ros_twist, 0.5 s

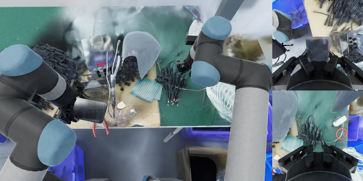R 525 -270 110, 8 0 -100, -9 -100 -1, 28. L 342 166 173, -4 -17 -98, 98 -21 -1, 77. Camera 142 -37 748, 42 0 -91, -1 -100 0

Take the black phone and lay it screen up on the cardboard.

right_twist: {linear: {x: 0.009, y: -0.251, z: -0.047}, angular: {x: 0.05, y: 0.22, z: -0.40}}
right_gripper: {position: 0.027}
left_twist: {linear: {x: 0.026, y: 0.152, z: -0.195}, angular: {x: -0.02, y: 0.00, z: 0.29}}
left_gripper: {position: 0.067}
